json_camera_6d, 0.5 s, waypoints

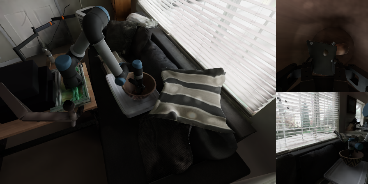R 18 -19 1258, 9 70 71, -70 -46 55, 33. Camera 1180, -1 -65 -76
{"arm": {"position": [0.018, -0.019, 1.258], "rotation": [-0.710, 0.542, -0.450, -0.699, -0.463, 0.545], "gripper": 0.033}}

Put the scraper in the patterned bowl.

{"arm": {"position": [0.018, -0.019, 1.261], "rotation": [-0.710, 0.542, -0.450, -0.700, -0.467, 0.541], "gripper": 0.007}}
